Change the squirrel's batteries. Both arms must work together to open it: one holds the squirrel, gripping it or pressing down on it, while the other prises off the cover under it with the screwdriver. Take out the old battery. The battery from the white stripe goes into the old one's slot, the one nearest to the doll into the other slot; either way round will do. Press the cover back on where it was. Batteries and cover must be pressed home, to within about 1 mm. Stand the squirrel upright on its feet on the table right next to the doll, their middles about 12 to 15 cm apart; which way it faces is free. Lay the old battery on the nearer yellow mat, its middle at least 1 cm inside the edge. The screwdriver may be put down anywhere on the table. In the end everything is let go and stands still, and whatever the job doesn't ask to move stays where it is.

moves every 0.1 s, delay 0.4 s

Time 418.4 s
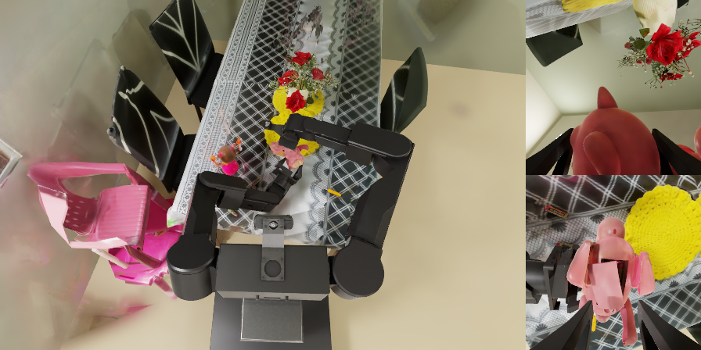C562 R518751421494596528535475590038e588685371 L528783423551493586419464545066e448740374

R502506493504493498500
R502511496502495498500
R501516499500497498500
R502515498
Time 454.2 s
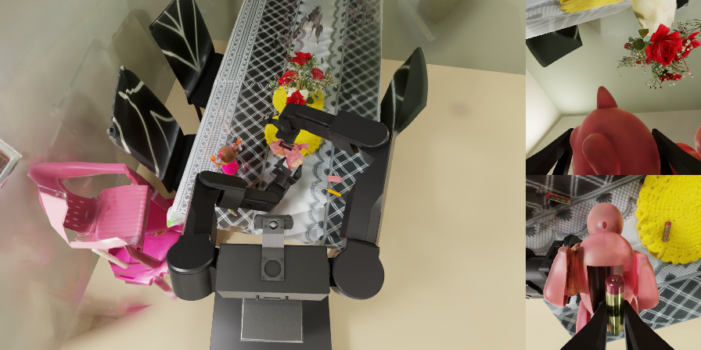C562 R519756424504600504549495587013e572677375 L527782423551494586419464546066e447740374

R502508499
R502505499
R502502499
R502500500500500500514
R502500500500500500508
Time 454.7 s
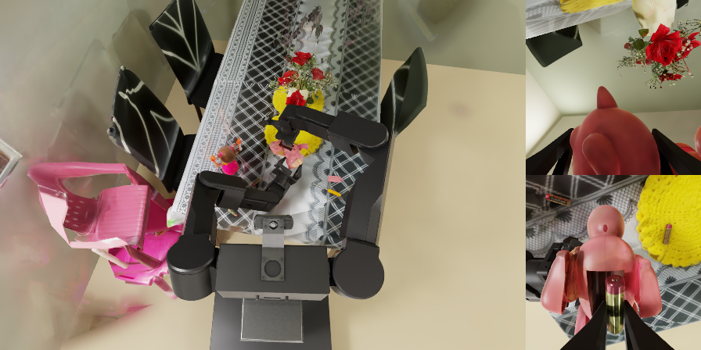C562 R519758425503600504548495588013e572678375 L527782423551494586419464546066e447740374

R502500500
R502500500
hold
hold
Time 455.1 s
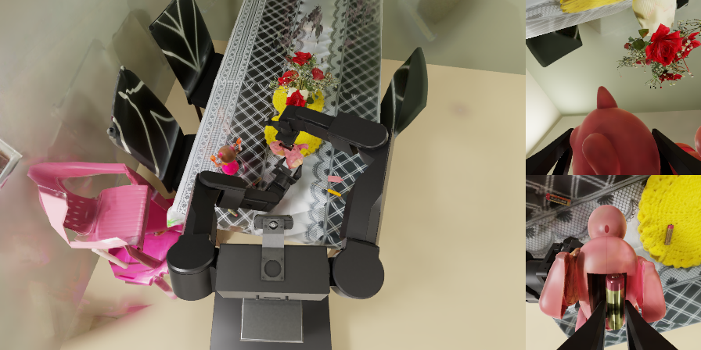C562 R519759424503600504548495588019e572679375 L527782423551494586419464546066e447740374

hold
R499497499
R499493499
R497493500500500500495
